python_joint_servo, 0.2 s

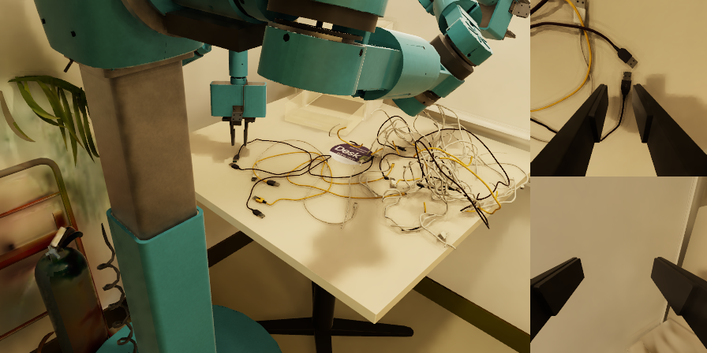R joints 164 -97 34 35 0 -52 -35, 877 -266 367, 90 -12 -43, -43 -1 -90, 71. L joints -107 -93 143 -105 -22 116 75, 365 173 60, -10 -9 -99, -67 74 0, 25. Camera -332 -653 616, 59 61 -53, 72 -69 0
right.servo_j([2.861, -1.697, 0.601, 0.614, -0.003, -0.906, -0.604])
right.gripper.move(0.071)
left.servo_j([-1.863, -1.625, 2.498, -1.834, -0.378, 2.018, 1.316])
left.gripper.move(0.025)

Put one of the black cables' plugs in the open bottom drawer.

right.servo_j([2.857, -1.695, 0.602, 0.618, -0.003, -0.908, -0.602])
right.gripper.move(0.072)
left.servo_j([-1.862, -1.618, 2.497, -1.840, -0.391, 2.017, 1.330])
left.gripper.move(0.033)
